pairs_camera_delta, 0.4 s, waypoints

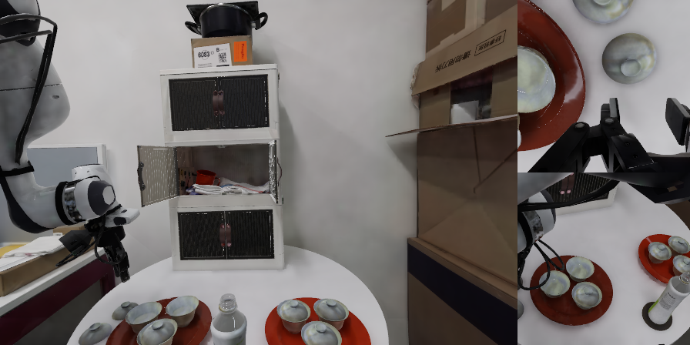R -414 312 678, 17 97 20, -76 0 65, 45. Camera 459, -4 -100 -6

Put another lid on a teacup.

position x=+1 y=+86 z=+6 rotation rx=+0.7 ry=+0.3 rz=+0.4 grip=-1
